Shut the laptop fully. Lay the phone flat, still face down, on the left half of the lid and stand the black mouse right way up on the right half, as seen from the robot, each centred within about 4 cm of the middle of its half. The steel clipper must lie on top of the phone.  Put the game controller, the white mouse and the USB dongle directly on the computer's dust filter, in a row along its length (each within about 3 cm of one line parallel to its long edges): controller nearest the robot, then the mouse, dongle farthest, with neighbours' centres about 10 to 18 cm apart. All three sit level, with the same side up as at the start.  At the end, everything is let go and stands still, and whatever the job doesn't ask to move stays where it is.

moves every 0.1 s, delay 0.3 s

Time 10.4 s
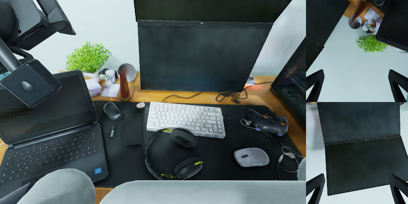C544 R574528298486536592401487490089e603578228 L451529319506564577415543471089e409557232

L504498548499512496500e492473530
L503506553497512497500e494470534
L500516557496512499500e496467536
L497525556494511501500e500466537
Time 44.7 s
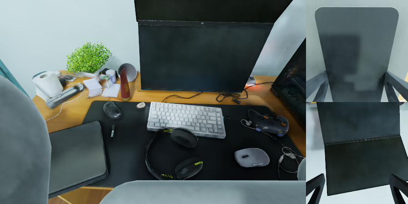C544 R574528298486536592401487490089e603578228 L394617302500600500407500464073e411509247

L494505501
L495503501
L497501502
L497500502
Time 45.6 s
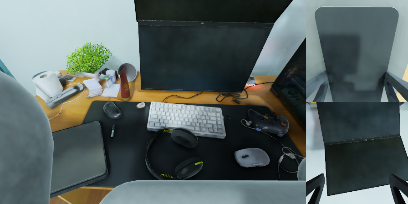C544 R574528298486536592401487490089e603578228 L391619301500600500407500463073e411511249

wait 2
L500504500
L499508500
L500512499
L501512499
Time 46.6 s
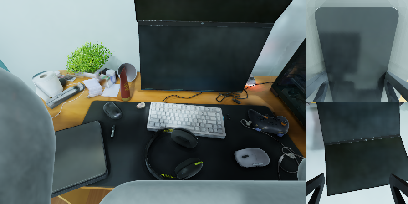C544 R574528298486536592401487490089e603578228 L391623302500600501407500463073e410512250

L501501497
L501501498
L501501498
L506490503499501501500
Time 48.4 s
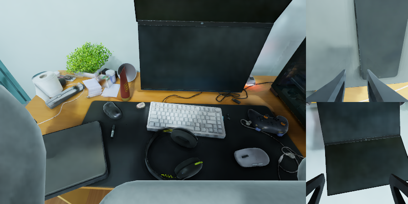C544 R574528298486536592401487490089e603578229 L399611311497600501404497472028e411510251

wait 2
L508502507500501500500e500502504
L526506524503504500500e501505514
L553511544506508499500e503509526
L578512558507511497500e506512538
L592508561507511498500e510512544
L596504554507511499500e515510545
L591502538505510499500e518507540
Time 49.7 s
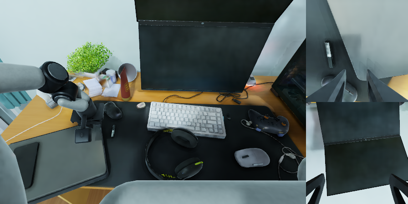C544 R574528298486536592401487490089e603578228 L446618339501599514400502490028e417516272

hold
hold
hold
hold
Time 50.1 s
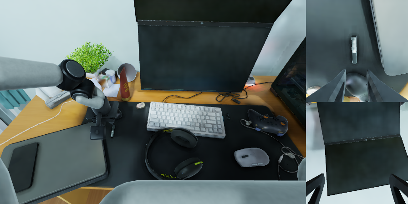C544 R574528298486536592401487490089e603578228 L454618342500599515400501494028e420516276

hold
L502508500499498500500
L505516501499497500500
L504520501
L502520499
L499518501
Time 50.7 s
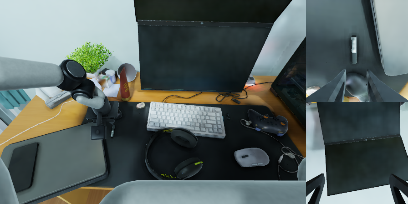C544 R574528298486536592401487490089e603578228 L454619342500599515400501492028e420517277

L499519501
L500519500
L501519499
L500512499500500500472
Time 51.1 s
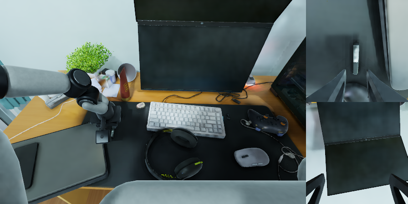C544 R574528298486536592401487490089e603578228 L455625342499599514400500491028e420521280

L500505499500500500472
L500501501500501500486
L500501501500501500493
L500501501501500500493
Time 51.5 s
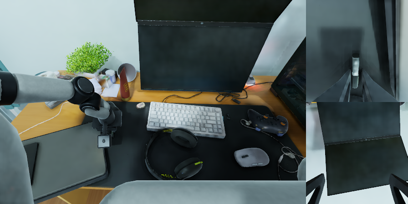C544 R574528298486536592401487490089e603578228 L455631342499599514400500491011e421524281

L500500501501500500493
L500488500
L500476499
L495464497500499498493
L487461496
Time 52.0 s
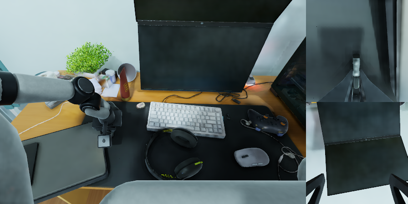C544 R574528298486536592401487490089e603578228 L455631342499599515400500491008e420523281

L474463490502496496493
L468467485502495494493
L462469481502494493493
L462471479502495494493
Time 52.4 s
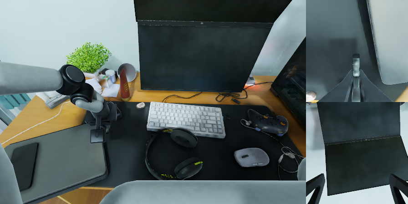C544 R574528298486536592401487490089e603578228 L452619340501599514401502490008e419516275

L478481487501497497493
L492492496
L503499500
L503500499
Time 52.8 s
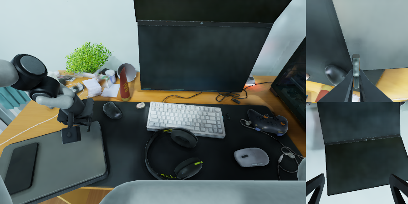C544 R574528298486536592401487490089e603578229 L438608333508598517402511483008e415509261

L502500499
hold
L502500499
L502500499
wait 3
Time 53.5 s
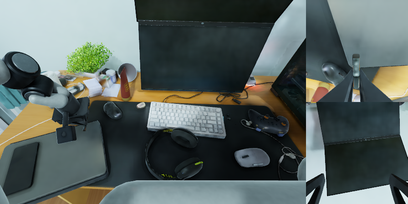C544 R574528298486536592401487490089e603578228 L437606333508598518402511483008e415508259

L469509488500493501493e498499489
L401526450498480505493e495497465
L407522455498482506493e496497468
L387521427497477509493e498496459
L417513431499483506493e500496465
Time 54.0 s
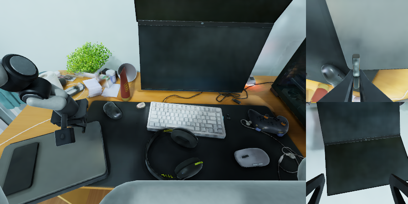C544 R574528298486536592401487490089e603578228 L431609329508598517403512478008e415508257

L435510445498487506493e501497475
L481502484499496502493
L504497511
L501496510
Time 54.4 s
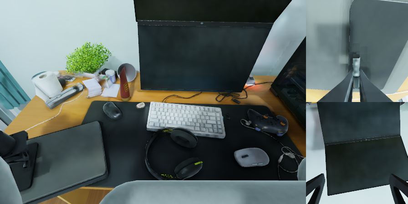C544 R573528298486536592401487490089e603578229 L392617301494599512412500452008e414507243

L499499503
L499499502
L499499502
hold
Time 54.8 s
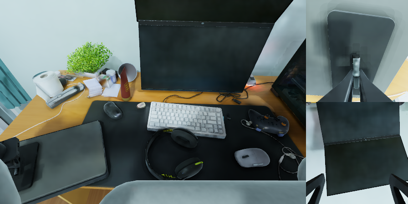C544 R574528298486536592401487490089e603578228 L391618300493599512412500452008e414507242

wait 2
L499503500
L499507500
L500511499
L501513498
L499509497499500500522
L498505496499499500522
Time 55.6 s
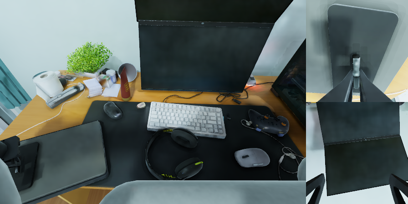C544 R574528298486536592401487490089e603578228 L391618301493599514412500452008e414507242

L498502497499499500518
L498502497
L498502496
L498502497
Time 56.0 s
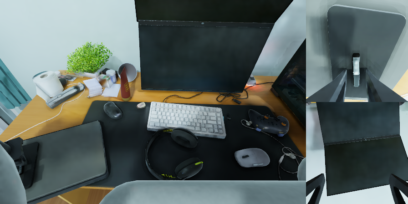C544 R574528298486536592401487490089e603578228 L391620302493599514412500452027e413508244

L499502497
L500494500500500500511
L501486503500500499511
L504480514500499499540
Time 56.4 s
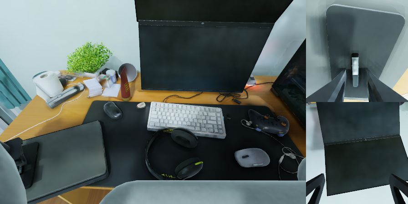C544 R574528298486536592401487490089e603578228 L391620301493599514413500451028e413507244

L506478524500498500540
L505485520500499501533
L501494508500500501514
L499499499500500501505
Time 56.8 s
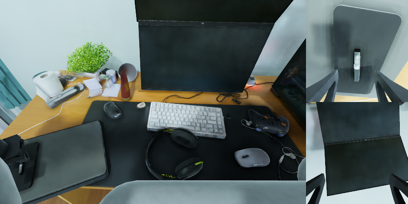C544 R574528298486536592401487490089e603578228 L392616303494599512413501450060e414507243

L498499498
L499500498
hold
hold
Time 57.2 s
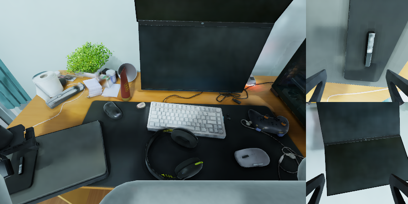C544 R574528298486536592401487490089e603578228 L393613307494599513414501450082e414506244

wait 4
L501500507e500501505
L505500525501500502500e499504516
L513500552503500504500e500507531
L525500576505499504500e502512545
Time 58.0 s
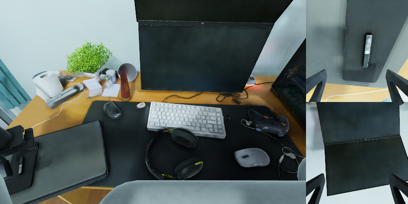C544 R574528298486536592401487490089e603578228 L393613307493599512414500450082e414506245

L541503584504498503500e505516554
L557505585503497501500e510520558
L571507581502495498500e515523559
L579508570499494495500e520525556
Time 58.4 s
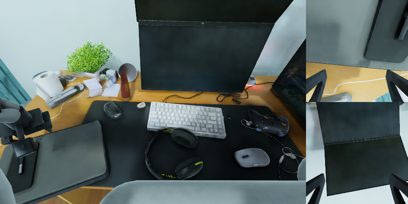C544 R574528298486536592401487490089e603578228 L398612328487598516415497448082e414509257

L582509555497495493500e522525550
L577508540496495493500e522523540
L562507525495496494500e519518530
L539505513496497496500e513512518
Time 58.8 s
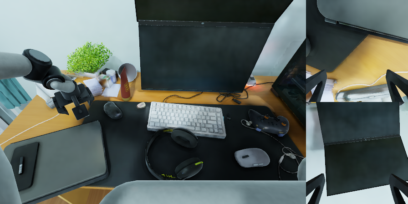C544 R574528298486536592401487490089e603578228 L425613359488598517419500441082e420517278

L514504505499498498500e505506507
L501502502
L498501501
L499501501
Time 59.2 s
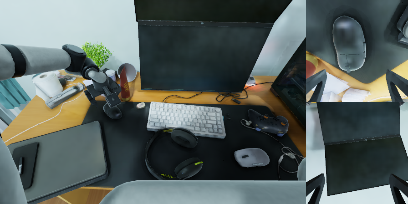C544 R574528298486536592401487490089e603578228 L447615368494599512422502438082e426523289

L499501502
hold
hold
hold
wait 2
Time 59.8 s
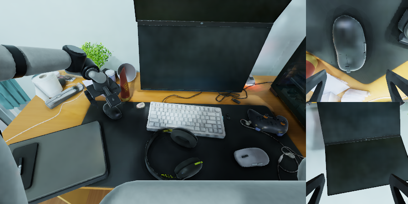C544 R574528298486536592401487490089e603578228 L446615368493599511422502437082e426523289

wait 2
L507510501499499500500
L512519501498498501500
L512526499498499501500
L507527498
L500526498
L499526498
